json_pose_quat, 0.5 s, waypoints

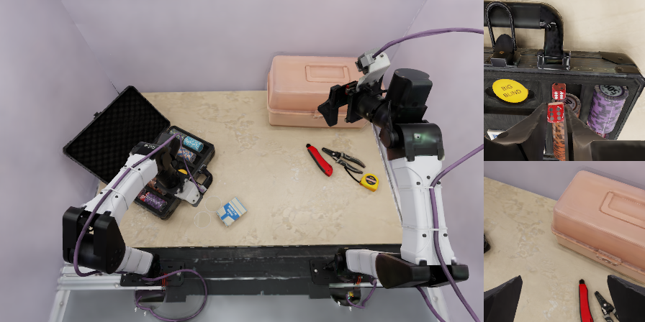R 374 -240 394, 85 39 -37, 42 -91 0, 90. L 262 247 98, -3 -13 -99, -87 49 -4, 17. Camera -83 7 925, 47 0 -88, -1 -100 -1
{"right": {"position": [0.374, -0.240, 0.394], "rotation": [0.122, -0.808, -0.175, -0.550], "gripper": 0.090}, "left": {"position": [0.262, 0.247, 0.098], "rotation": [0.047, 0.501, -0.863, 0.049], "gripper": 0.017}}

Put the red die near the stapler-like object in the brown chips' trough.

{"right": {"position": [0.374, -0.240, 0.395]}, "left": {"position": [0.248, 0.258, 0.100], "rotation": [0.064, 0.495, -0.866, 0.030], "gripper": 0.000}}
